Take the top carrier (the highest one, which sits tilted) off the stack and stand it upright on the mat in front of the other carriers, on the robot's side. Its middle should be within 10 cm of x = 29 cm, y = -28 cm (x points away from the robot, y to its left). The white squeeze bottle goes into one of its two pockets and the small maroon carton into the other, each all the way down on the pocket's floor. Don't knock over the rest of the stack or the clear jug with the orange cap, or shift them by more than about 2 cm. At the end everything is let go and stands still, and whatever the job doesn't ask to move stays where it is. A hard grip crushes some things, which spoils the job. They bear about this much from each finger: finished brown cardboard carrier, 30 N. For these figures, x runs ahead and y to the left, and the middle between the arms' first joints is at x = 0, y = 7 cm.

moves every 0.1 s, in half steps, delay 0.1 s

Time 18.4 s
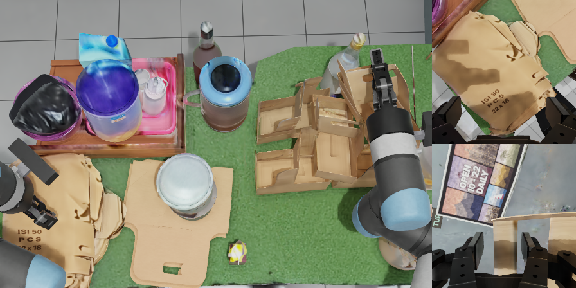C575 R575730351496517598532594485025 L413762289500600504575503433085

R500496503502498486500
R512468486501498492500
R522444473
R536416458499504506500
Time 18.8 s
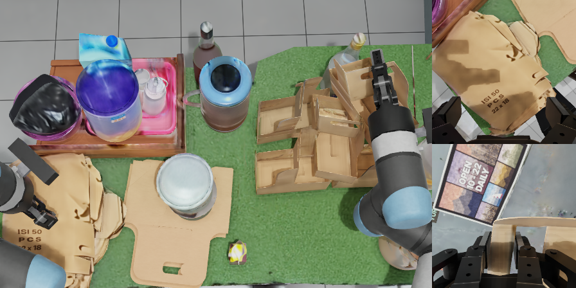C575 R577726350496517598537592486023 L413762289500600504575503433085

R540408454497508512500
R542412456493514523500
R541424461490518530500
R539434465490522536500
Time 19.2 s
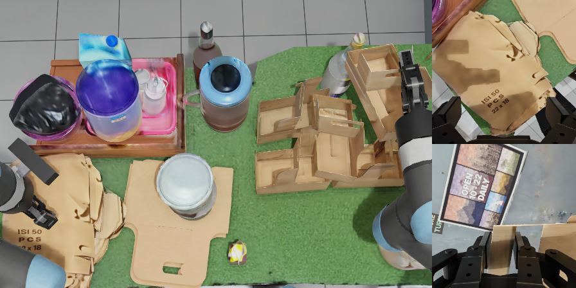C575 R584712342501521598524595479023 L413762289500600504575503433085

R539434465491524537500
R529438463492530532500
R520440460493534528500
R500452457495540516500
